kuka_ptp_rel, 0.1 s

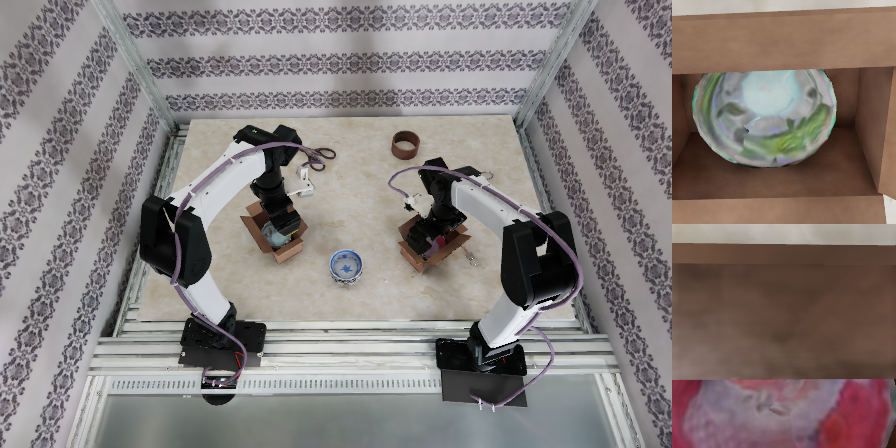R joints 21 97 66 -58 0 -22, 277 -195 72, 3 0 -100, 69 -73 2, 88. L joints -20 95 83 -80 0 30, 266 196 154, -2 2 -100, -79 -61 0, 92. Camera -193 -7 925, 50 6 -87, 9 -100 -2

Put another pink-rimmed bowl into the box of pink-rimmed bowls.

R: PTP_REL {A1 -0.03, A2 -0.32, A3 0.13, A4 -0.31, A5 -0.01, A6 0.00}
R: GRIP(93.0)
L: PTP_REL {A1 -2.69, A2 0.17, A3 -0.02, A4 0.32, A5 -0.01, A6 -2.33}
L: GRIP(93.0)
